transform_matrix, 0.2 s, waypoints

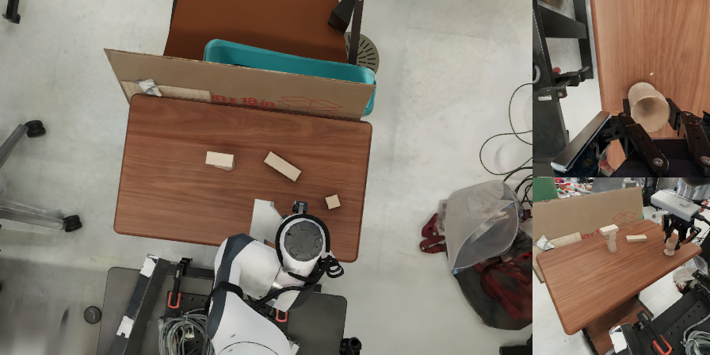R 492 -115 47, 0 -1 -100, 100 1 0, 47. Camera 546 -41 1333, 4 1 -100, 17 -99 0
matrix: -0.014 1.000 0.005 0.492 1.000 0.014 -0.005 -0.115 -0.005 0.005 -1.000 0.047; gripper: 0.047

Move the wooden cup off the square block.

matrix: -0.014 1.000 0.005 0.492 1.000 0.014 -0.005 -0.115 -0.006 0.005 -1.000 0.047; gripper: 0.087
